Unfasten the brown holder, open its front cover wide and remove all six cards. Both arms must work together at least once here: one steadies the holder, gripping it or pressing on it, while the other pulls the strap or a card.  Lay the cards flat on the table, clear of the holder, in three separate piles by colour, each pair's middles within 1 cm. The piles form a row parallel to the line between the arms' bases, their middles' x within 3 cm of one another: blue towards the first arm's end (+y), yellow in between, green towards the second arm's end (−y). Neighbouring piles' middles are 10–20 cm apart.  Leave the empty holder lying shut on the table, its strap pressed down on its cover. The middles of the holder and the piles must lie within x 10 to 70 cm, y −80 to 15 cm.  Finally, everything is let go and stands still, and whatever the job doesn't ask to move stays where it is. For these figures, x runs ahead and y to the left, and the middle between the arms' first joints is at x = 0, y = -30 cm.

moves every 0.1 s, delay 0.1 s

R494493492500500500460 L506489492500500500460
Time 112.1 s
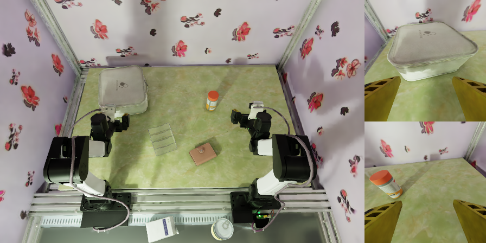C559 R574718396491537592599510505093 L421722391502542591600503497093

R488486484500500500460 L513478485500500500460
R484479477500500500462 L517467478500500500462
R487480483501501500482 L514475482499499499482
R490485482499503500490 L511483480496498499491
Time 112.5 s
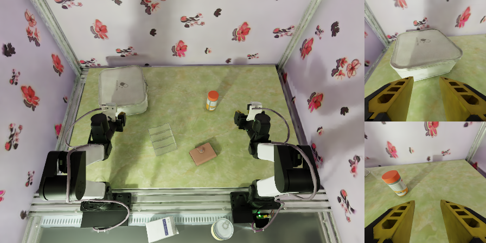C559 R569711391488534593599510509036 L426710387504537593600504494037

R490491479496503500500 L511489477493497499500
R487488473496503500500 L515479474494497499500
R492489480497503501500 L510479481497497499500
R491496479493502500500 L512482481495499501500
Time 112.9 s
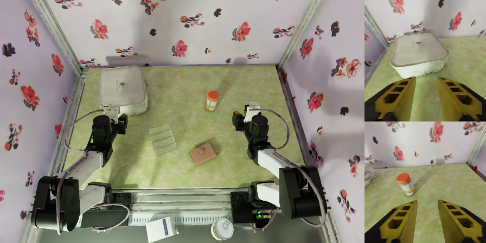C559 R564706386488534593599510510036 L431706381505540592600503493036

R488504476487501499500 L515482480493503503500
R484501476487499499500 L520479479494505503500
R484498479486497499500 L521481478493510505500
R485498483484497498500 L522492477490513507500
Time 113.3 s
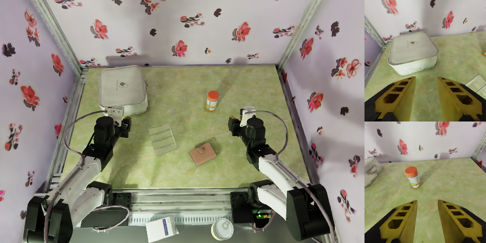C559 R558707378484544588599510513036 L438701374511545589599505486036

R483502482482495497500 L525500475488517509500
R481504481481494497500 L529501474488521510500
R481505479481494496500 L532499473489524510500
R481505479480493496500 L533497473490526509500
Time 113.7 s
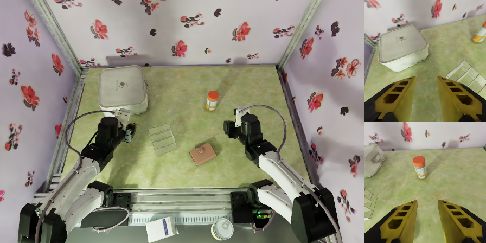C559 R552708373479559578598510519036 L445703367520557580594511469036

R480507479479493495500 L534496472490527509500
R481508478479493494500 L534496472490527508500
R479508477479493494500 L534497471490527508500
R479507476479493494500 L534499471490527508500
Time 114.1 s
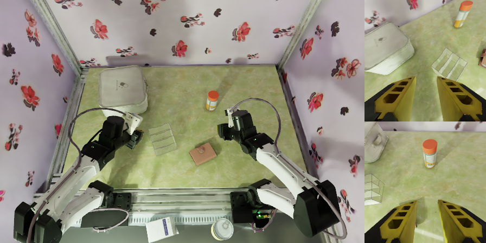C559 R544710368476574562596508527036 L455704360532567567583514446036

R480506477479493493500 L534500470490528508500
R480505476480493492500 L533499470490528507500
R480505475480493492500 L533498470490528506500
R480506474480493491500 L533498469491528506500
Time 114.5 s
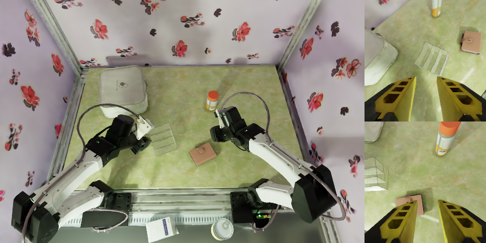C559 R538712363477585547594507533036 L463705353541575552568514428036

R482506474480494490500 L534498469491528505500
R482506474480494489500 L533498468490528505500
R484505475481495489500 L531497470491526504500
R487504476483496490500 L527496472492523504500
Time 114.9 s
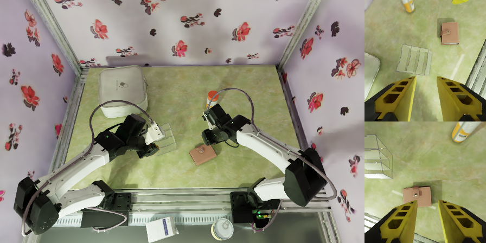C559 R529715357484595528591503541036 L475707345547583531544509410036

R492503478485497491500 L522495475493520503500
R497500482489498493500 L515494482494515501500
R498499484490499494500 L512494484495513501500
R497499485491499494500 L512494485495512501500
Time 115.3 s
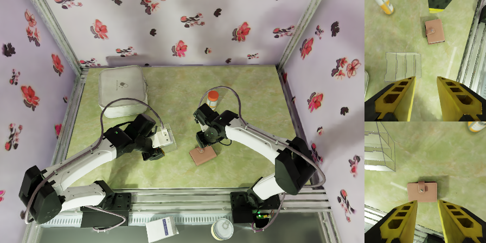C559 R526716354489597519590501544036 L480708340548585521530506405036

R496499486491498495500 L513494484495512500500
R496499486491498495500 L512494485495511500500
R498499486492499495500 L511494486495510500500
R497499487492499495500 L511494486495510500500
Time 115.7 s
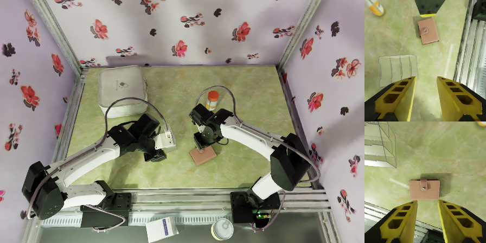C559 R524717352492599515589500546036 L482708338548587514523504403036

R497499486492499495500 L511494487496510500500
R499498488492499496500 L509494488496508500500
R501498489494500496500 L507493490497507499500
R502497490494500497500 L505492491497505499500
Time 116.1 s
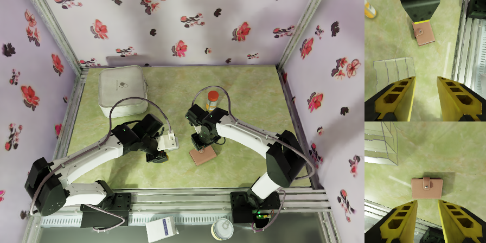C559 R522717351494599512588500548036 L484708336547587511518502402036

R502497491495500497500 L504492492497505499500
R502497492495500498500 L504492492497504499500
R502497492496500498500 L504493492497504499500
R502498492496500498500 L504493493497504499500
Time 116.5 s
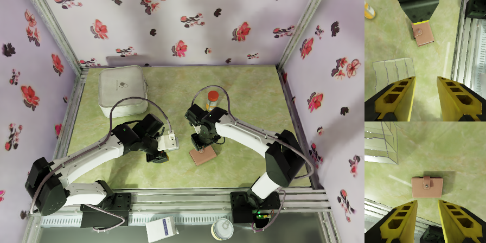C559 R522717351495599510588500548036 L485708336548587510517502401036

R502499494497500498500 L503494494498503499500
R502500496 L501497495498502500500
R502500498 L500500497
hold
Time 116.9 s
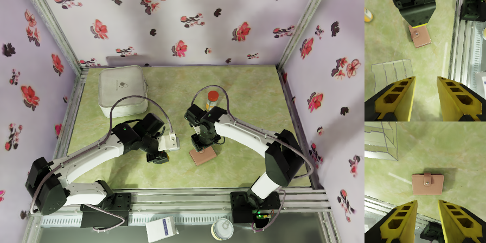C559 R523717349497600507588499548036 L485706334548587507514500401036

hold
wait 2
R499512503501501500500
R498524504500502500500
R498533506
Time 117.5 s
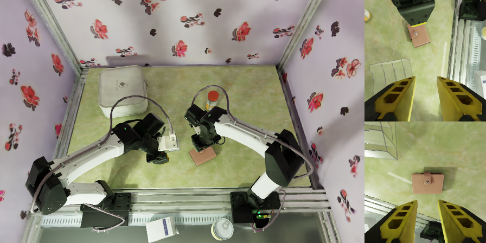C559 R523718349497600506588499547036 L485707334548587506514499401036

R498537506501502500500
R498531507502502502500
R497521508503502503500
R497517508503502503500
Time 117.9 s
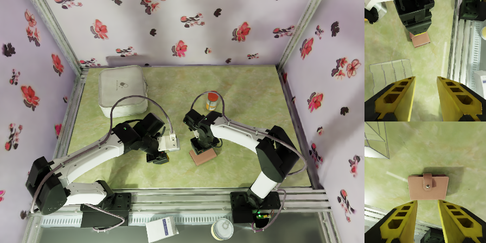C559 R523726349498600505589499547036 L485707334548587506514499401036

R497517507502502502500
R499519505
R500518504
R501517504
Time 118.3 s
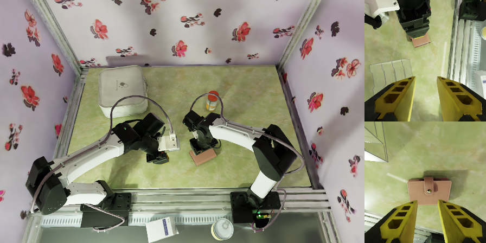C559 R522730350498600506589499546036 L485707334548587506514499401036

R501516504
R502517504
R502515503
R503512503
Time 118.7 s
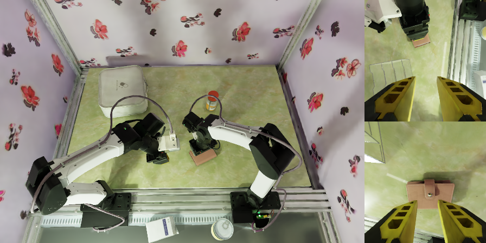C559 R521732350498600506589499546036 L485707334548587506514499401036

R503509503
R503508503
R504508502
R504508502
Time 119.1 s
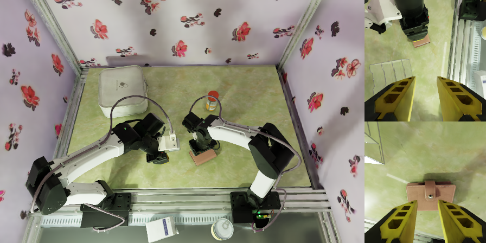C559 R521733350497600507589500546036 L485707334548587506514499401036

R504507502
R502504502
R500501502
hold
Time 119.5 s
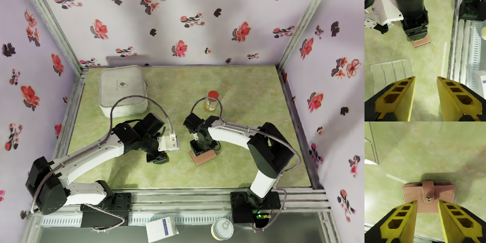C559 R522734351497600507589500545036 L485707334548587506514499401036

hold
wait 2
R501503500
R501506501
R502508501
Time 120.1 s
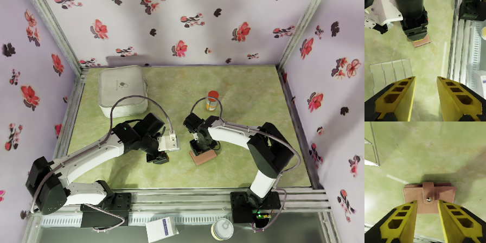C559 R522735351497600507589500545036 L485707334548587506514499401036

R501508501
R501508501
R500507501
R500506501
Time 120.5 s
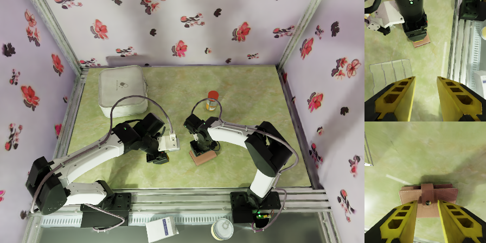C559 R522737351497600506590500544036 L485707334548587506514499401036

R499504501
R499504501
R500504501
R499504501
R499504501
R500504501
R500504501
R500504501
R499503501501499500495
R499501501501499500495
R500501501501499500490
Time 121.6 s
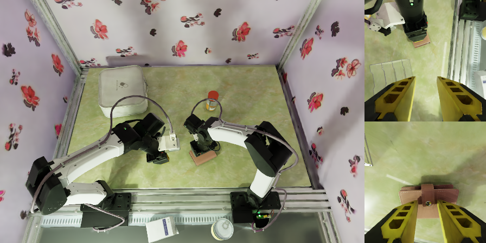C559 R522737351497600506590500544032 L486707334548587506514499401036

R500501501500499500490
R500501500500499500490
R500501500500499499490
R499501499500499499490
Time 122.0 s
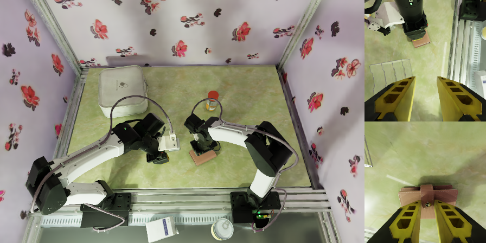C559 R522737351497600507590500544021 L486707334548587506514499401036

R499501499500499499490
R499501499500499500495
R499501499500499500495
R500501500500499500495
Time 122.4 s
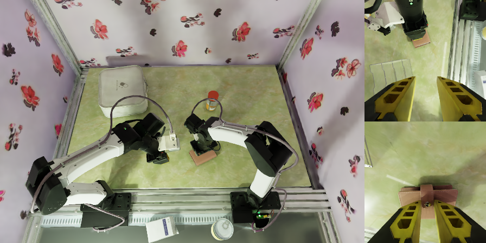C559 R522737351497600507590500544020 L486707334548587506514499401036

R501499497500494499505
R502497495500488499500
R504498492499481499500
R506498489499475499500
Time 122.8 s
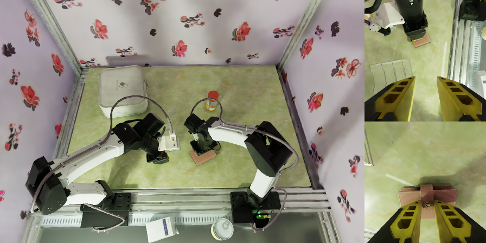C559 R522737352496600507587500550020 L486707334548587506514499401036

R508498486499472499500
R511498483498470498500
R513498480497469498500
R514498477497469497500
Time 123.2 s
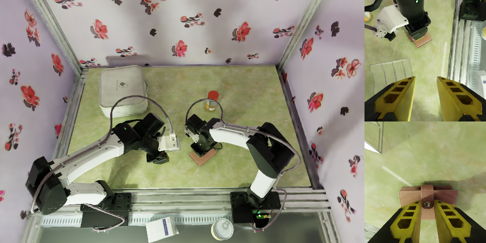C559 R522737351493599508571499570020 L486707334548587506514499401036

R516498475496469497500
R516498475496469496500
R517499475496469496500
R517499474496468496500
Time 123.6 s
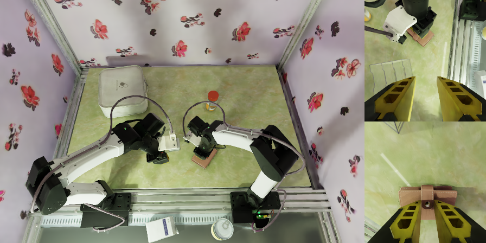C559 R523737349491599508552498586020 L486707334548587506514499401036

R518499473496468496500
R518499473495468496500
R518499473495470495500
R518499473495471495500
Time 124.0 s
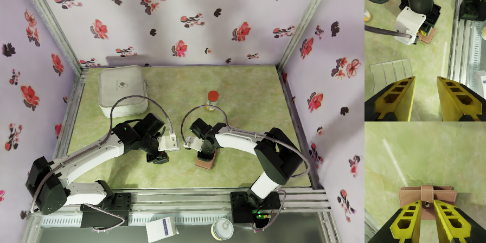C559 R525737346489599506526497597020 L486707334548587506514499401036

R518499474495476495500
R519499474495476495500
R519499473495476495500
R519499474495478495500
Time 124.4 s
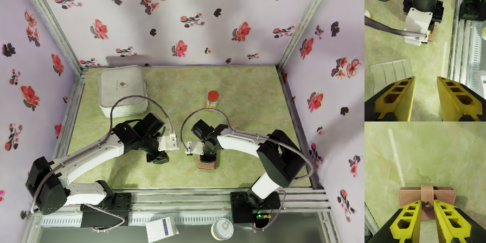C559 R526737344488599505501495600020 L486707334548587506514499401036

R518499476495484495500
R517499478494490495500
R516499480494494494500
R516499481494496494500
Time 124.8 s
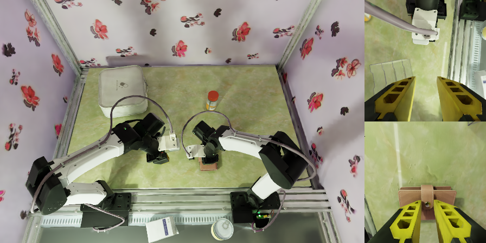C559 R526737342487599504490494599020 L486707334548587506514499401036

R516499481494497494500
R516499481494497494500
R516499481494498494500
R515499482494499494500
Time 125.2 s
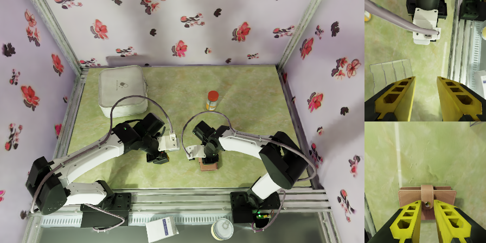C559 R526737342487599504488494599020 L486707334548587506514499401036

R515499482494499494500
R515499482494500494500
R514499484495500495500
R513499486495500495500
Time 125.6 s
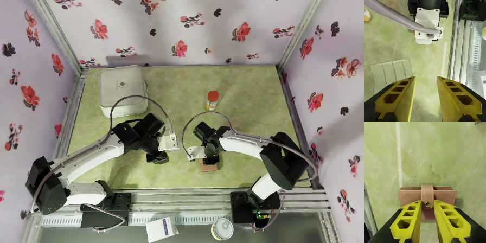C559 R527737341488599503487495599020 L486707334548587506514499401036

R512499487495500495500
R510499489496501496500
R507499492497501497500
R504499495
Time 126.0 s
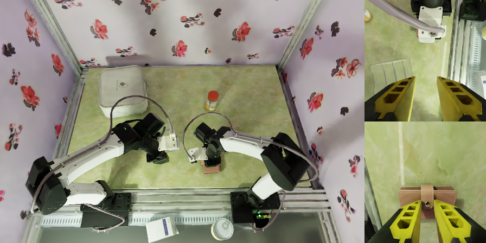C559 R530737338492600500486499599020 L486707334548587506514499401036

R501499498
R499499501
R497499502
R497499503
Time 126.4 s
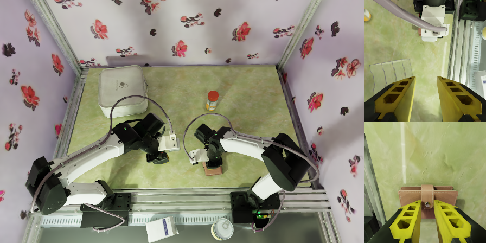C559 R531737337493600498487501599020 L486707334548587506514499401036

R497499503
R497499503
R497499503
R497499503501500502514
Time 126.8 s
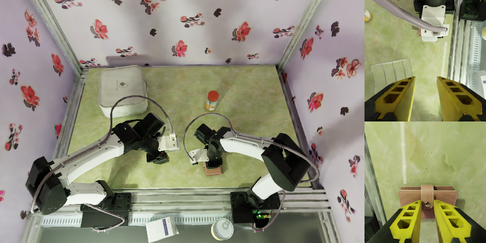C559 R531737337494600498487501599020 L486707334548587506514499401036

R497499503501500502514
R497499504501500502509
R496499505
R496499505
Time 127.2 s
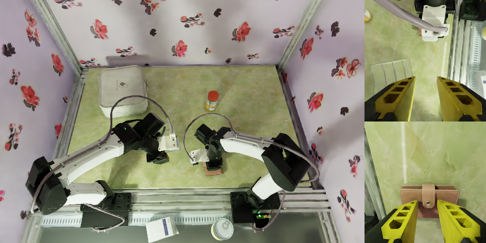C559 R531737336494600497487502599033 L486707334548587506514499401036

R495499505
R499490503500502503500
R503481501499505504500
R505481501496512506500
R507484499492518506500
R505491498488521506500
R504494497486523507500
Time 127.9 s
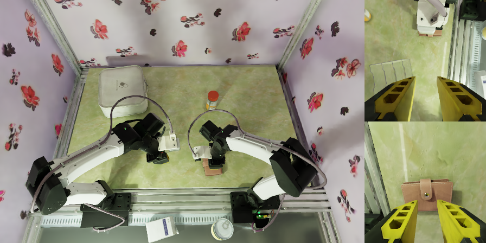C559 R534733337488599495501505600033 L486707334548587506514499401036

R501494498486523508500
R500495498486524509500
R500495497486524509500 L509504500
R500496496486524509500 L518509500
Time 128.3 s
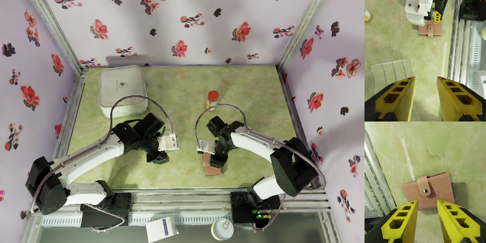C559 R535732338478597489524517596033 L486707335548587506514499401036

R501498494485524509500 L526513500
R502499493485523509500 L529512502500500500500
R501499494485523509500 L530510504
R500497495485523510500 L531509505
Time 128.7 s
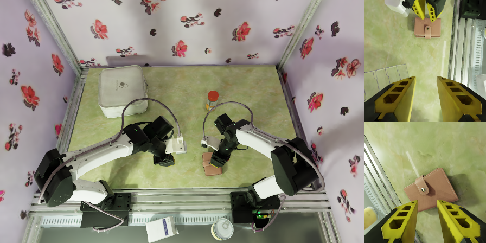C559 R537732337468593483544530585033 L493712334546589503511498401036

R499497496486524510500 L532509505502498498500
R499497497486524511500 L532509504501498499500
R499497498486523511500 L532509505501497499500
R498496501487523512500 L532509505501497499500
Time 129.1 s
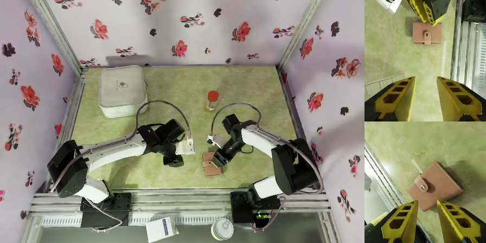C559 R539732336457588480559545567033 L502717334545589503510498401036

R497496502488523513500 L531510504501497499500
R497497502488523513500 L530511503
R497496503488523513500 L530511503
R497495504489523513500 L531511503
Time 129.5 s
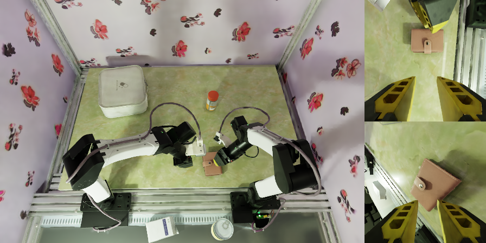C559 R540733336446582480567556548033 L510721335545589504511499401036

R497495505490521513500 L530511503
R497495504491519512500 L526509503
R496495505493516511500 L522508502501499499500
R496495505495511509500 L515504502
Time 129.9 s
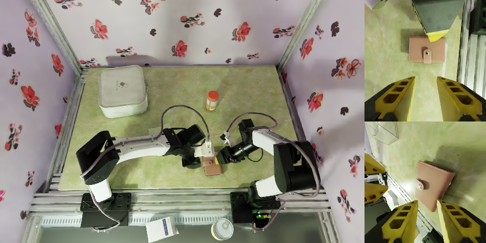C559 R540732336435574485570567524033 L519725336545589504511499401036

R496495505496509508500 L513503501
R497495505497508508500 L511504501
R498497504497508508500 L512505500
R498497503497508507500 L511506500
